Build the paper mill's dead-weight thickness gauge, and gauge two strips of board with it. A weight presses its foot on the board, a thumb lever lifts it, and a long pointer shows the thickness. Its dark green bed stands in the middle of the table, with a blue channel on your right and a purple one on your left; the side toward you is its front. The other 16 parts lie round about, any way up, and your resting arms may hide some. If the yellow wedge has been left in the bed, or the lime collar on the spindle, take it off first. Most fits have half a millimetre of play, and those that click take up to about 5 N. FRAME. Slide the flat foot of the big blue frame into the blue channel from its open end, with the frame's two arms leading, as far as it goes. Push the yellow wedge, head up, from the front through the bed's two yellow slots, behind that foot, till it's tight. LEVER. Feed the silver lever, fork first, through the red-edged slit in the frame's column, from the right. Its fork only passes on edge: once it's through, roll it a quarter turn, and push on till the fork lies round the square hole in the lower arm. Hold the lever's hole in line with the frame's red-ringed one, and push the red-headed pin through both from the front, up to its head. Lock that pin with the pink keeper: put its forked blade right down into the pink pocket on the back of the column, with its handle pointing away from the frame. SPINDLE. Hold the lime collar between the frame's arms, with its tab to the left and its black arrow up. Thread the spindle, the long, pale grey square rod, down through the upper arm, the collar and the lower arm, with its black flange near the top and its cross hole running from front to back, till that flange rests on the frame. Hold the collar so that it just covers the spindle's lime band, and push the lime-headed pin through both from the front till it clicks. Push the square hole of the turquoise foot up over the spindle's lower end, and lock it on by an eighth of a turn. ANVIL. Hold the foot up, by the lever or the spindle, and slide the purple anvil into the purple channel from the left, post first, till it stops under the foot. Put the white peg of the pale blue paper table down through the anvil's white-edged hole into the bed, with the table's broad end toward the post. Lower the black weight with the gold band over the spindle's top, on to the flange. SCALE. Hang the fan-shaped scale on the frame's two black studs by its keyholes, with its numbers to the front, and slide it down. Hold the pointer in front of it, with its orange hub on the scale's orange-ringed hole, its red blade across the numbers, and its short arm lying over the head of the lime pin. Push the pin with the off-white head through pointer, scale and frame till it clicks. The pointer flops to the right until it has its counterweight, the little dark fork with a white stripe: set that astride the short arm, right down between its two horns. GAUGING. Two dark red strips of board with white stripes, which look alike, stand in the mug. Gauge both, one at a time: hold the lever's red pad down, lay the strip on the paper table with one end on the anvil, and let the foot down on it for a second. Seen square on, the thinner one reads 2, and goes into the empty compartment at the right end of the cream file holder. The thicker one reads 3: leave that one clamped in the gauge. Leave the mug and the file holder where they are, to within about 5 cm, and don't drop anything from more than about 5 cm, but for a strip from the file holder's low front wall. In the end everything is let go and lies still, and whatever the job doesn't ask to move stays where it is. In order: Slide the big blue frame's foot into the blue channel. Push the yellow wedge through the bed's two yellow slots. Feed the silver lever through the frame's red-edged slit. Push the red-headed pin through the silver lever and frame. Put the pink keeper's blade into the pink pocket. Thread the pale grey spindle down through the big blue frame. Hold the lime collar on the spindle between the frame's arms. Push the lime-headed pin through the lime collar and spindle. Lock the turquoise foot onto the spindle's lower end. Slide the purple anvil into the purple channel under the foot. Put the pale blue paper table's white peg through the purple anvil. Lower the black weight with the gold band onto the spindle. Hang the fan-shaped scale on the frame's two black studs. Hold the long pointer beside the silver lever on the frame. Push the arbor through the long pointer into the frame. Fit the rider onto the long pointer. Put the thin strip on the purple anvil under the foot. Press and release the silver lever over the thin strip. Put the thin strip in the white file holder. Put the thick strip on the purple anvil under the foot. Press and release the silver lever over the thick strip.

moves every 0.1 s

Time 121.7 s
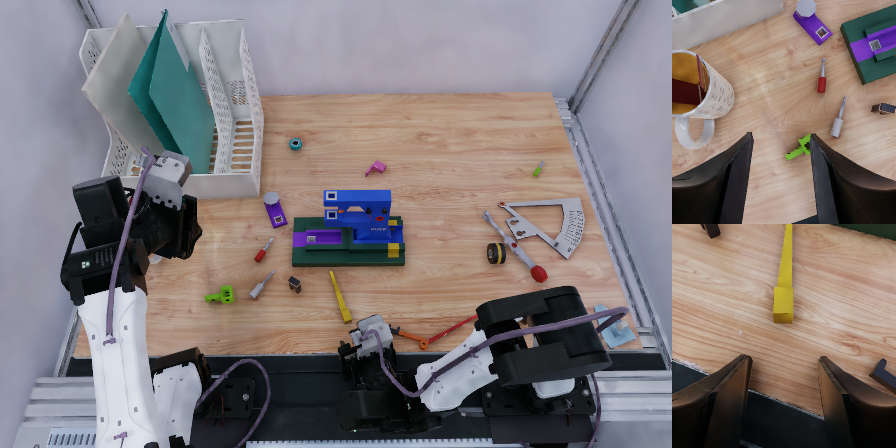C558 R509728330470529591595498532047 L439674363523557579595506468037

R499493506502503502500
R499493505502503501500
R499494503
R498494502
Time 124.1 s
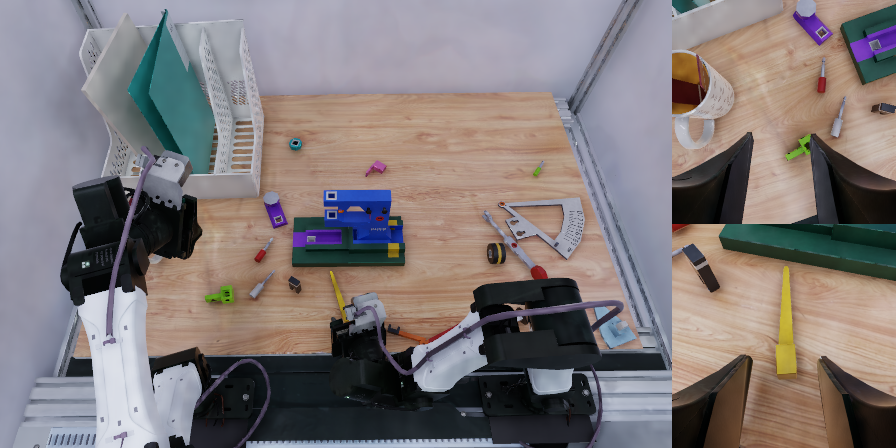C558 R505724340474525593597503526047 L439674363523557579595506468037

R499514500498495497500
R500513500498495498500
R501514499498496498500
R502516499498496497500
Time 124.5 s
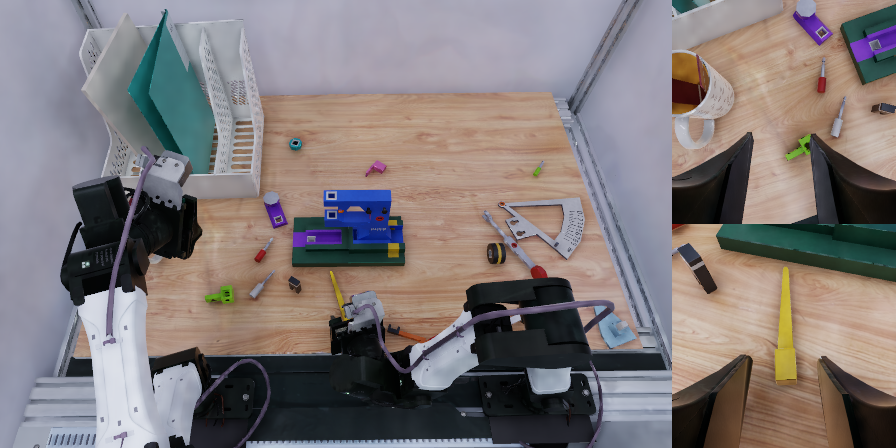C558 R505726341474524593597503526047 L439674363523557579595506468037

R502515497498496497500
R502512497498496497500
R502510497498496498500
R501510497498496498500
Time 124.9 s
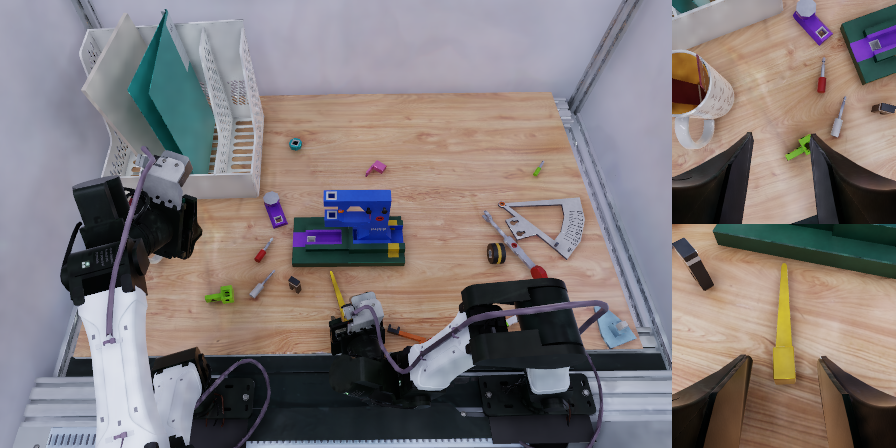C558 R505727341474524594597503526047 L439674363523557579595506468037

R501509497498496498500
R502510496498496498500
R502509497498496498500
R501506498498497498500
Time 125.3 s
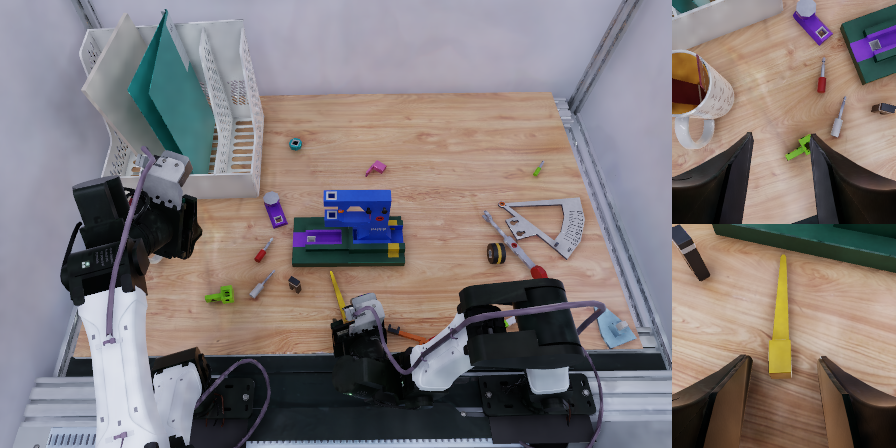C558 R506729341473526593596501528047 L439674363523557579595506468037

R498502498
R498500499
hold
hold
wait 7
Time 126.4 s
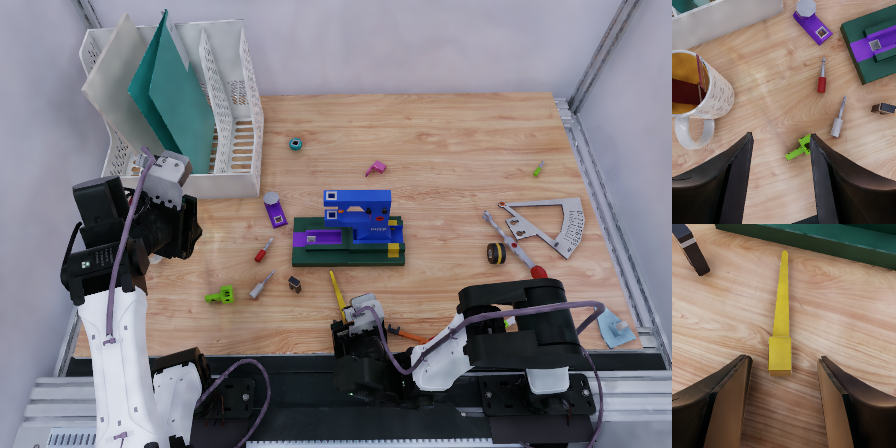C558 R506729341472527592596500529047 L439674363523557579595506468037

R499499500500500500460
R499500500500500500460
R498499500500500501464
R499499500500500501485
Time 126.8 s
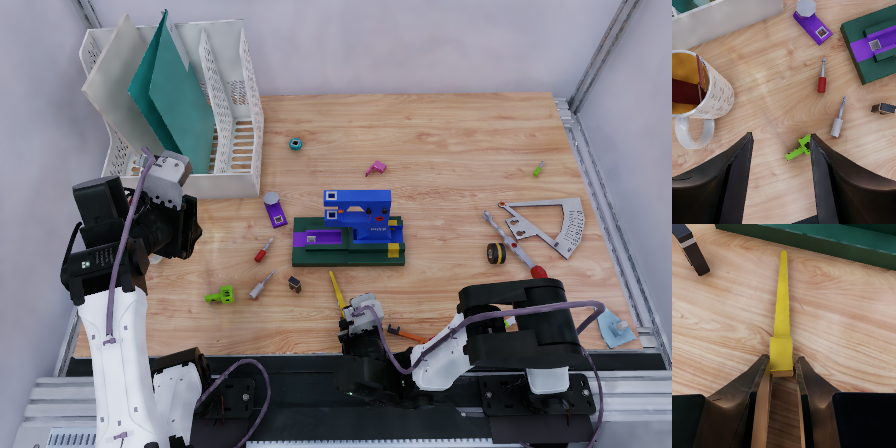C558 R506729341472527592596500529016 L439674363523557579595506468037

R499499500500500501485
R499499500500500501485
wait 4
R502497500500500498490
R505494500500500496490
R505485500500500496490
R505475500500500497490
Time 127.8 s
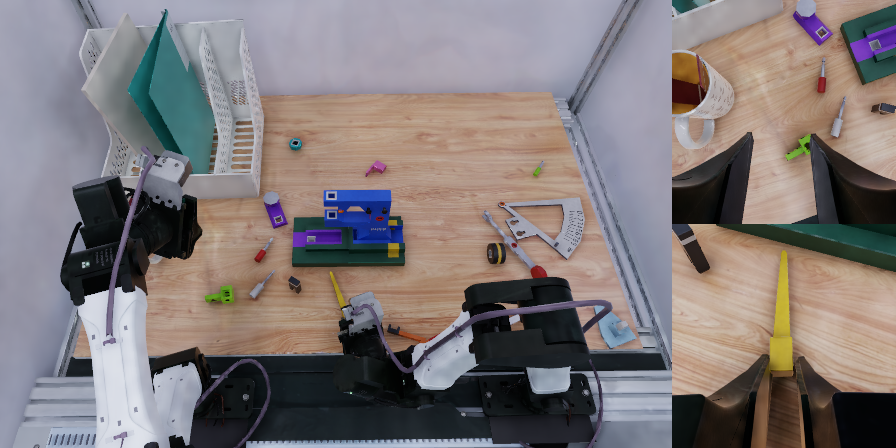C558 R507728340471529591595498530016 L439674363523557579595506468037

R504471501
R502470503501503501490
R506478503501504500490
R510486504501505499490
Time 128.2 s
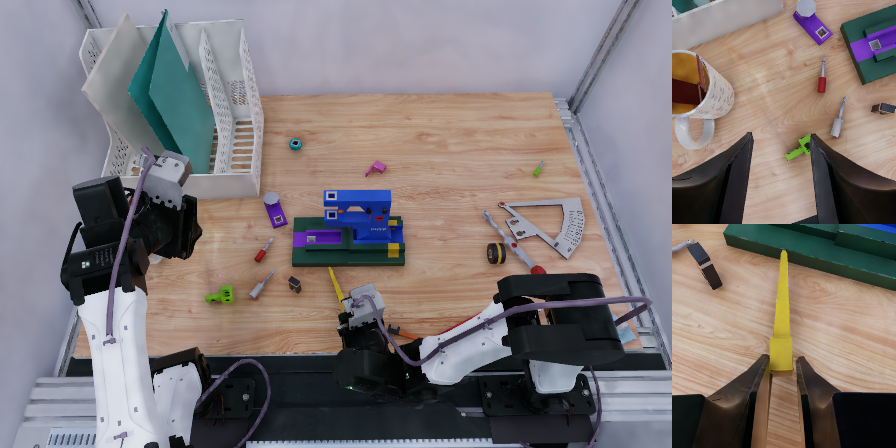C558 R506721340471530591595499531016 L439674363523557579595506468037

R517489504501507498490
R520487504501509498490
R522483505501510499490
R524479506502512499490
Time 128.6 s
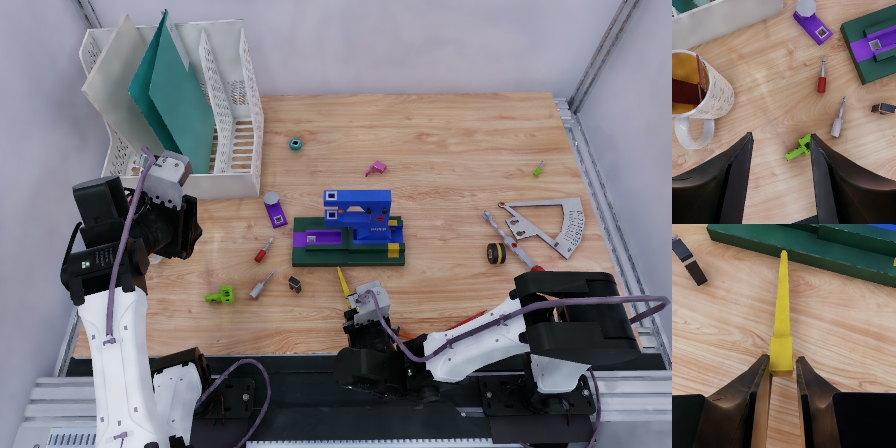C558 R510720340475534591596498527016 L439674363523557579595506468037

R527478508503513500490
R529479508504514499490
R530481509505514499490
R531482510507514499490
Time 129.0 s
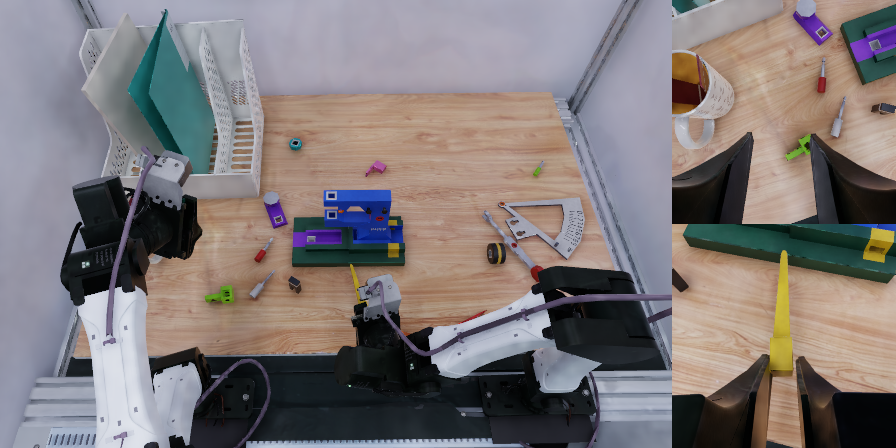C558 R515717339483537591598500519016 L439674363523557579595506468037

R532484511508514500490
R533485511509515500490
R534488512510515501490
R535491512512515502490
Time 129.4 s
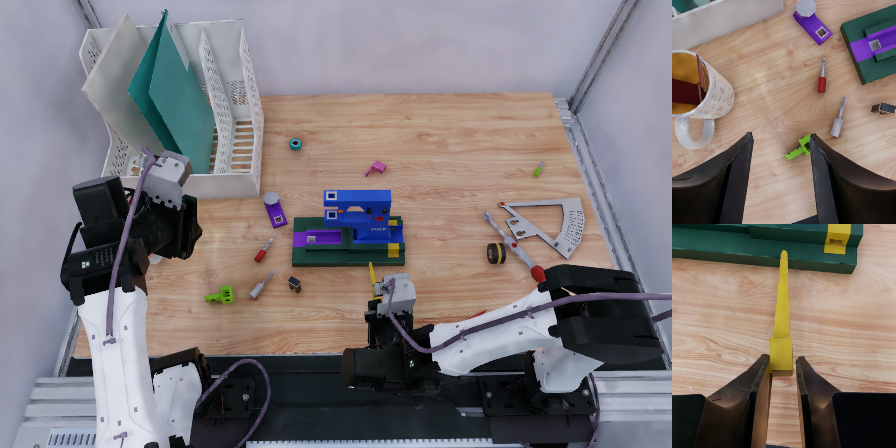C558 R522717340492538592600501508016 L439674363523557579595506468037

R534497512512513501490
R531501511513511499490
R525501510512508497490
R521505509511505495490
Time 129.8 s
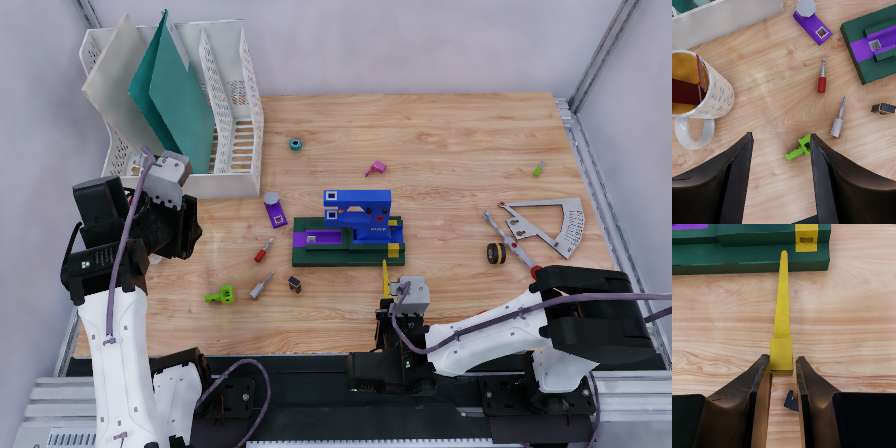C558 R526719341499536593600506498016 L439674363523557579595506468037

R516504509510503494490
R514503509510502494490
R512503509510501494490
R511503509510501495490
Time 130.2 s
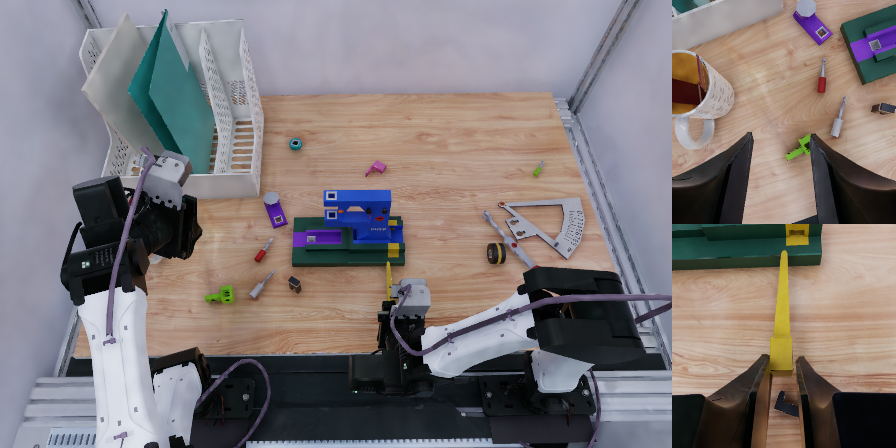C558 R528722342501535594600504497016 L439674363523557579595506468037

R511503509510501495490
R512503509510501494490
R513502508509501493490
R513499508509500493490
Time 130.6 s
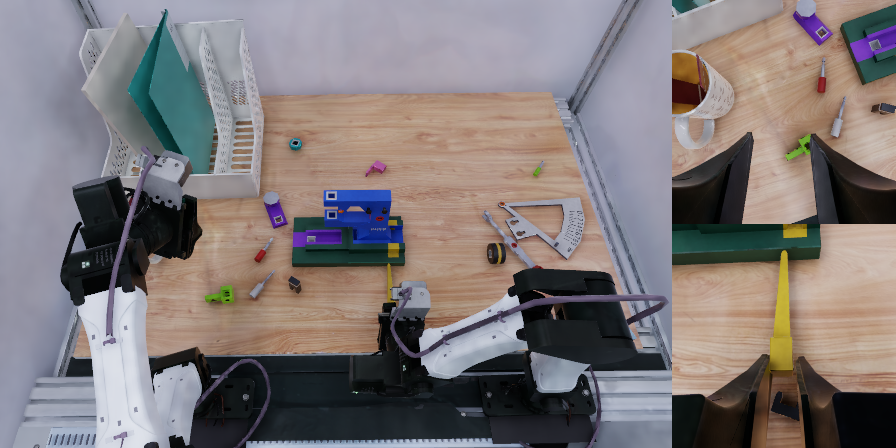C558 R528724342502535594600504497016 L439674363523557579595506468037

R512496508509500493490
R512495508509500494490
R511494507509501494490
R511494507509501494490
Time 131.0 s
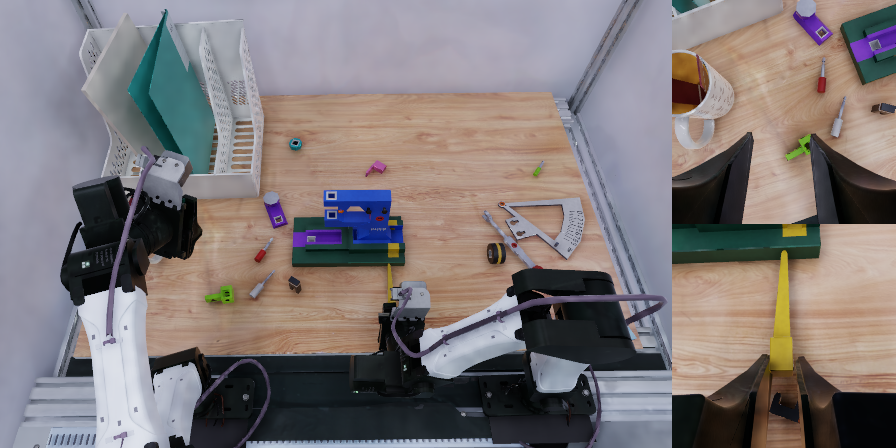C558 R528725342502535594600504497016 L439674363523557579595506468037

R511494507509501494490
R510493507509500494490
R510493507509500495490
R509492507509501495490
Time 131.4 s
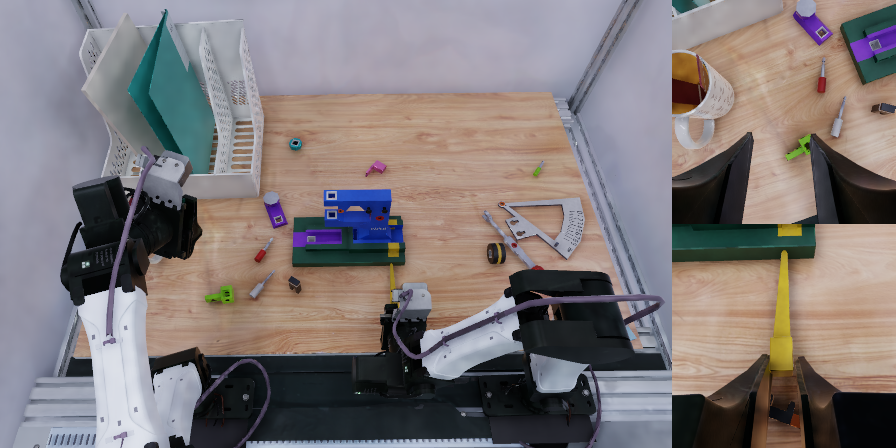C558 R530725343502533594600501497016 L439674363523557579595506468037

R505491506508501497490
R502491505506501498490
R501491504505501500490
R499492503504501501490
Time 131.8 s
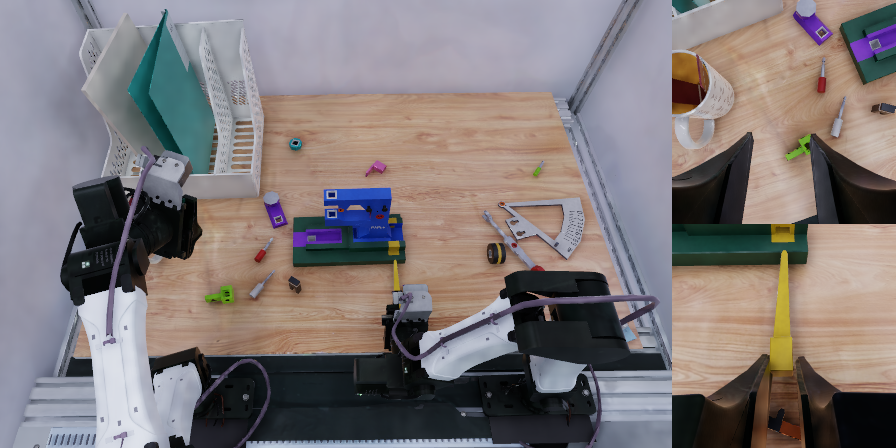C558 R531725344504529596600498497016 L439674363523557579595506468037

R498494502
R497495501
R496498500
R494504497495499503490
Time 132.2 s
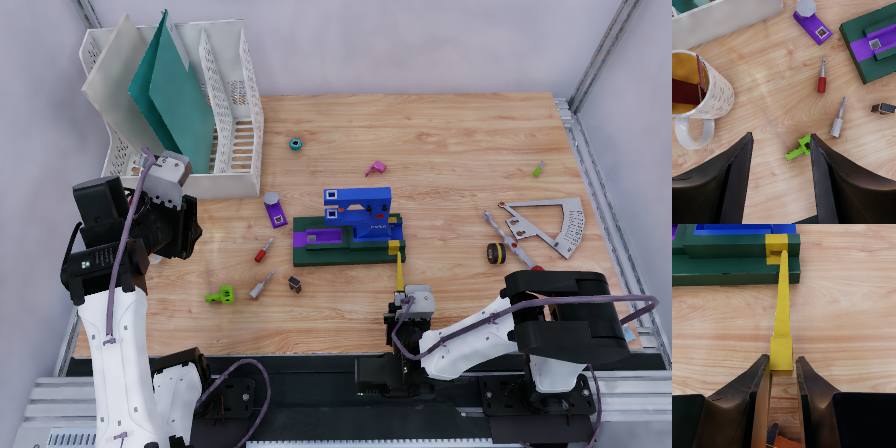C558 R532722345505522598600497496016 L439674363523557579595506468037

R493506496494499503490
R494506496494499503490
R494506495494499503490
R495506496494499502490
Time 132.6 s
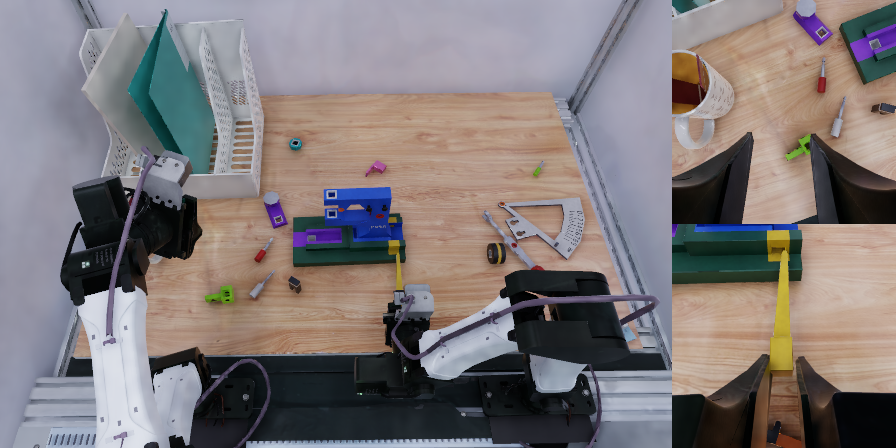C558 R532722345505524597600498496016 L439674363523557579595506468037

R496504497495499502490
R498503498497500501490
R499501499
hold
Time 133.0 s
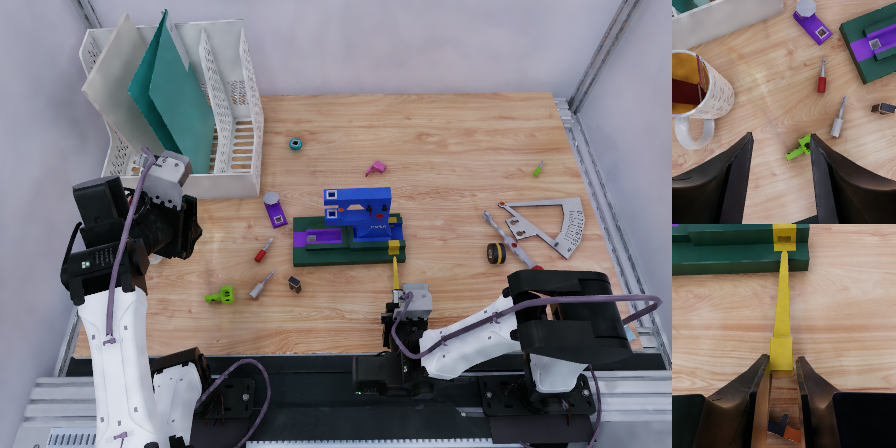C558 R531723344504527596600499496016 L439674363523557579595506468037

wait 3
R501500501
R500499501501499500490
R500499502
R501499503
R503499503
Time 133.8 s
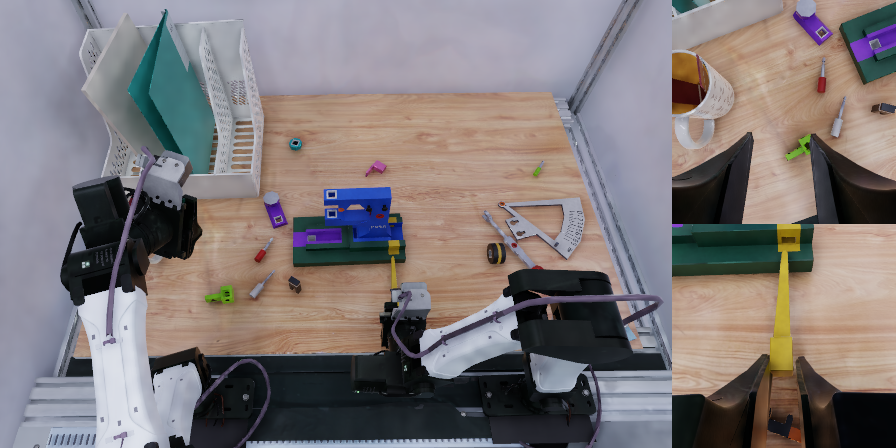C558 R530723345503528596600500497016 L439674363523557579595506468037

R506500503
R507501502500499498490
R508502502
R508502502
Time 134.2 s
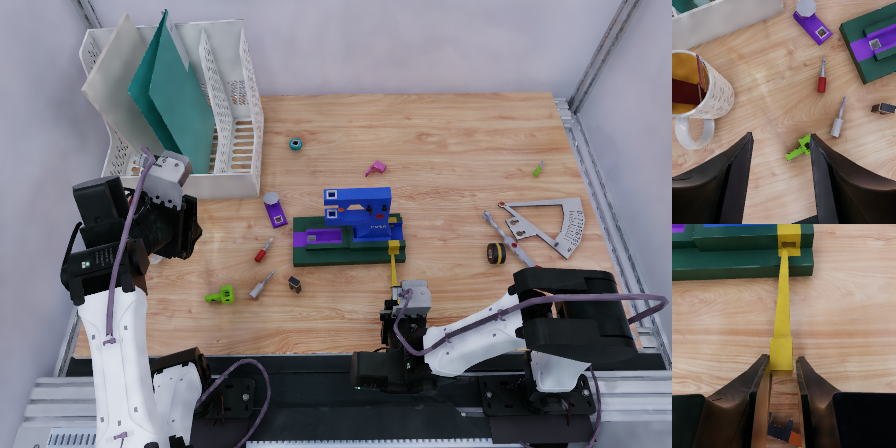C558 R530722345503527596600500497016 L439674363523557579595506468037

R507502502
R508503502
R508503502
R508503501
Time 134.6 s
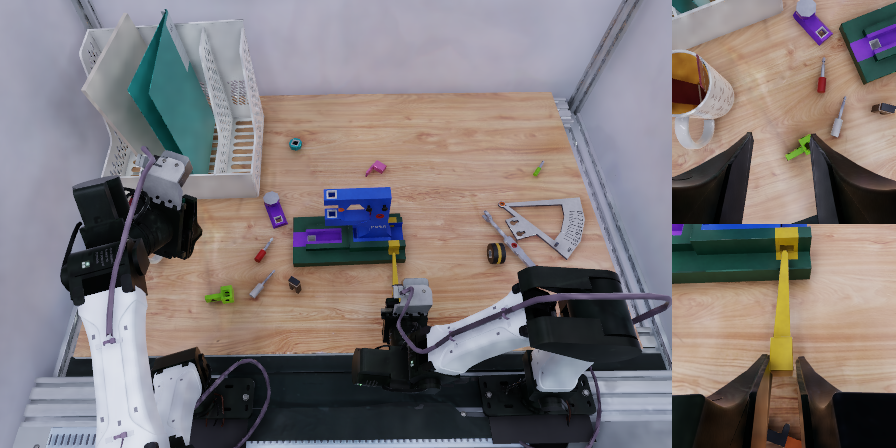C558 R531722346503527596600500497016 L439674363523557579595506468037

R506503500
R506504499
R506504499
R506504499
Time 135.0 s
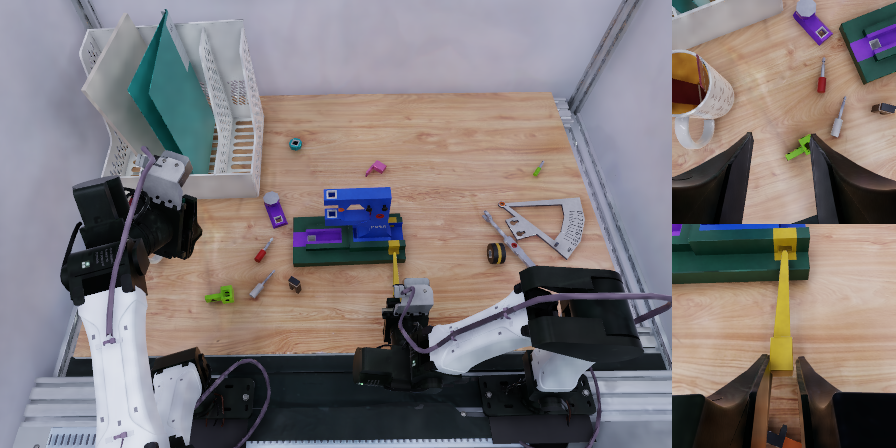C558 R531722346503527596600499497016 L439674363523557579595506468037

R505503499
R502501500
hold
hold
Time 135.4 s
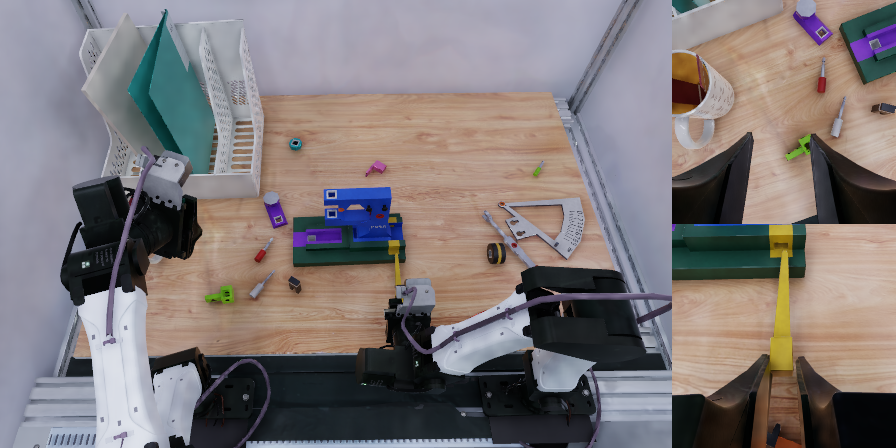C558 R532723346502527596600499498016 L439674363523557579595506468037

hold
hold
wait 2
R501501500499499500490
R500501501
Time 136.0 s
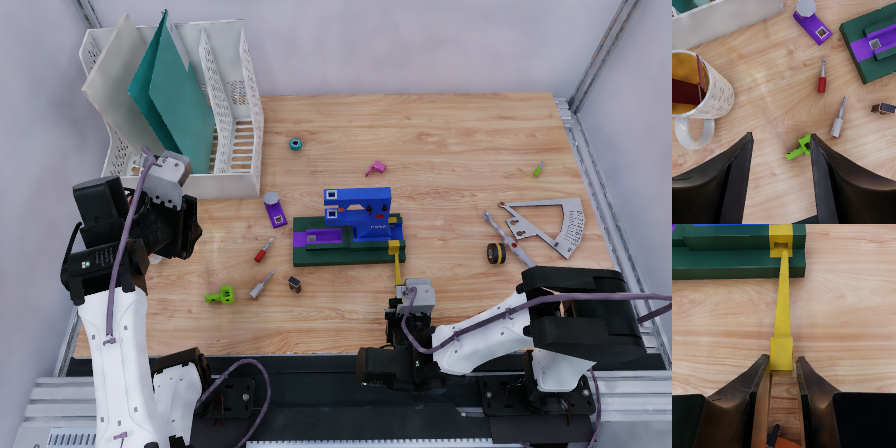C558 R532723346502528596600498498016 L439674363523557579595506468037

hold
R498499501
R498500500
hold
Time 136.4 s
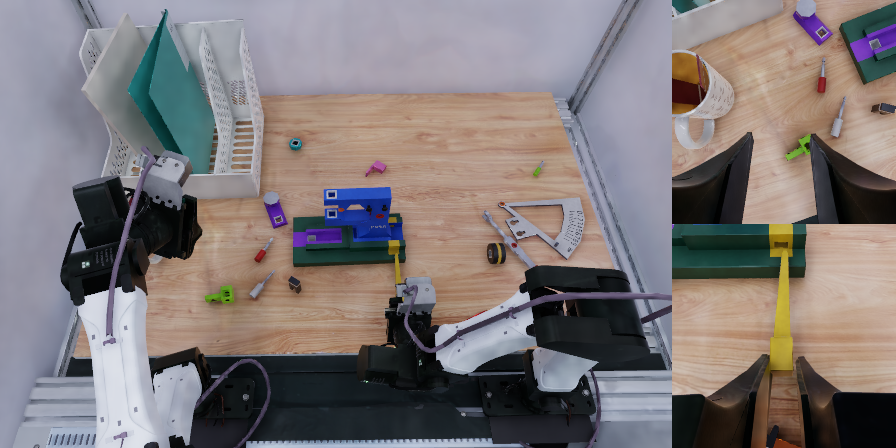C558 R532723346502528596600499499016 L439674363523557579595506468037

hold
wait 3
R500500500
R499501501
R499501502
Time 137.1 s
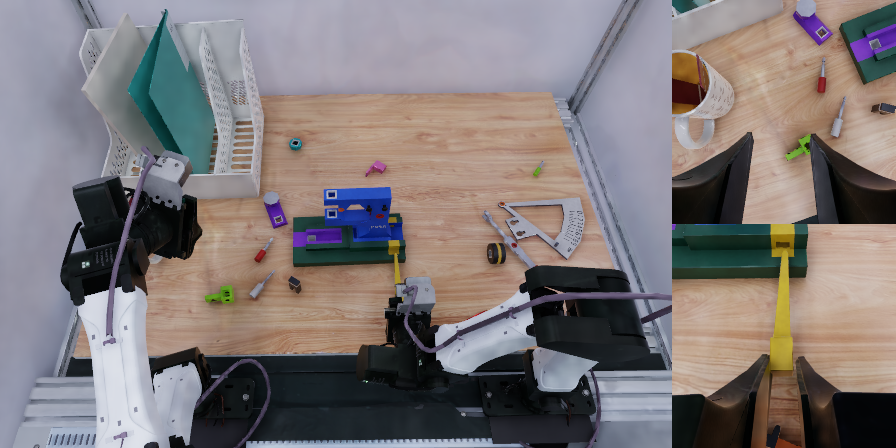C558 R532723346501528596600499499016 L439674363523557579595506468037

R499502502
R500502502
R500503502
R500503502
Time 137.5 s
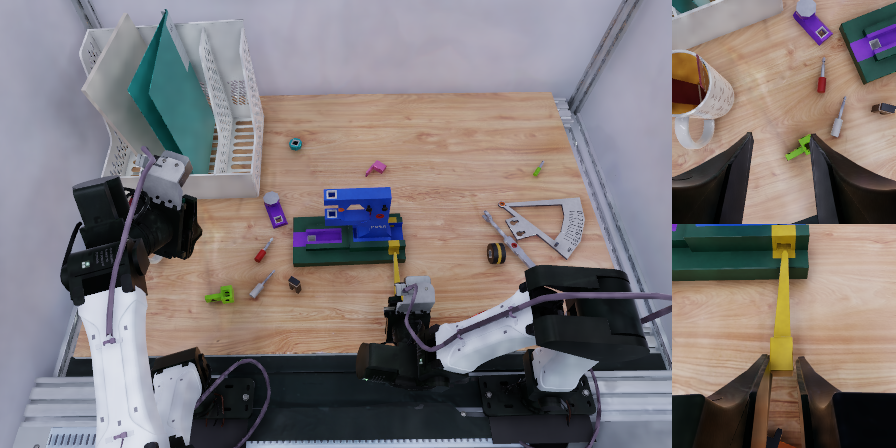C558 R532723347501528596600499499016 L439674363523557579595506468037

R500503502
R500503503
R500503503
R500503504
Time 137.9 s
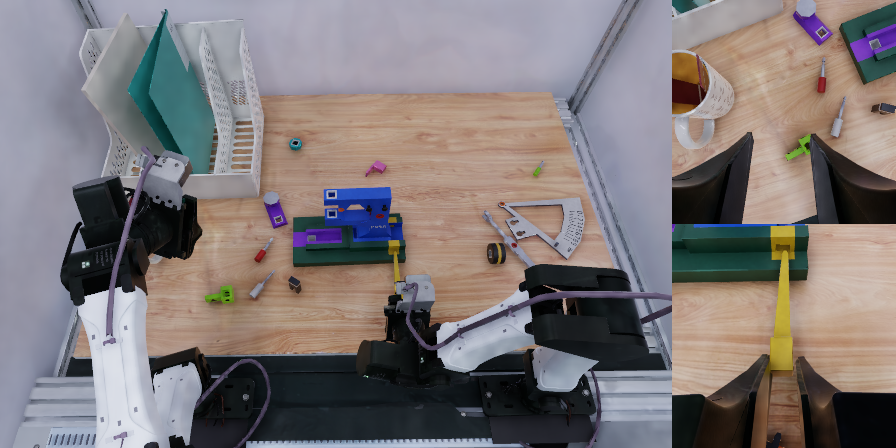C558 R532723348501528596600499499016 L439674363523557579595506468037

R499502504
R499502504
R499501504
R499501504
